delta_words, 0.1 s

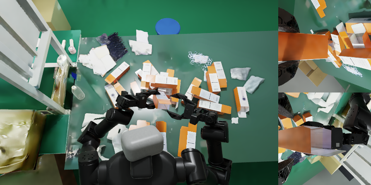R 160 961 344, -82 36 44, 14 -62 77, 92. L 114 1007 389, 83 50 26, 13 -63 77, 60. Camera 1362, -1 92 40, 100 1 0

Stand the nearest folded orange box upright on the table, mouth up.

R left 11 down 5 away 7 tipaway 0 L right 0 close 41
